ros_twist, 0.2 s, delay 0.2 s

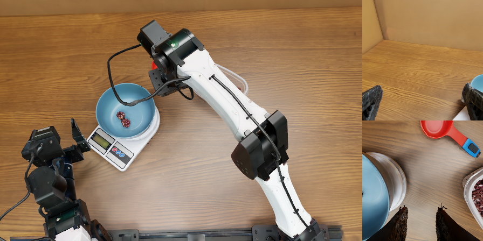R 399 59 148, 16 11 -98, 38 -92 -4, 28. L 275 344 180, 95 27 -17, 27 -96 0, 90. Camera 31 28 897, 34 0 -94, -3 -100 -1

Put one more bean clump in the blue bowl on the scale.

right_twist: {linear: {x: 0.066, y: -0.128, z: -0.033}, angular: {x: -0.01, y: 0.08, z: -0.24}}
right_gripper: {position: 0.028}
left_twist: {linear: {x: 0.000, y: 0.000, z: 0.000}, angular: {x: 0.00, y: 0.00, z: 0.00}}
left_gripper: {position: 0.090}
